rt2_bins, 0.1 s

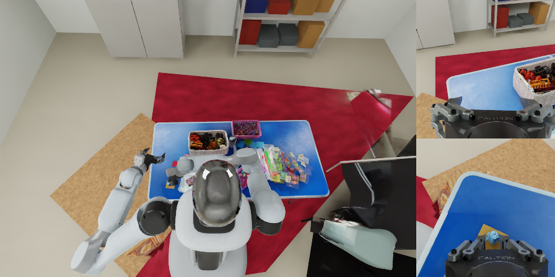R 277 268 19, -12 44 -89, 94 33 4, 23. L 417 316 242, 77 -24 -59, -30 -95 -1, 101. Camera -117 35 1432, 46 -2 -89, 0 -100 2

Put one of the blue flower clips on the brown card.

0 128 128 127 128 128 128 237 128 128 128 128 128 128 0
